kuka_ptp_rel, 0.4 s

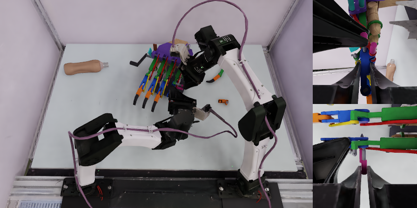R joints 23 113 119 -76 -32 -37, 348 -77 224, 6 60 -80, 92 -35 -19, 9. L joints -66 109 61 40 -60 85, 328 -32 214, 99 -11 -6, -6 2 -100, 14. Camera -174 18 958, 51 2 -86, 2 -100 -1

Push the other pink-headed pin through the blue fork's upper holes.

R: PTP_REL {A1 0.40, A2 0.70, A3 1.23, A4 -0.33, A5 0.11, A6 0.42}
R: GRIP(0.0)
L: GRIP(0.0)
